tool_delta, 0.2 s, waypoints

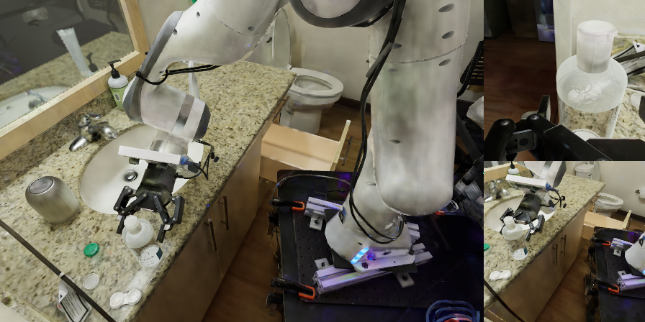R -218 523 264, -20 34 -92, -97 2 22, 88. Camera 608, 0 73 68, 100 0 0

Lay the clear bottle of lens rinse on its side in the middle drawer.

R496494507499499498501
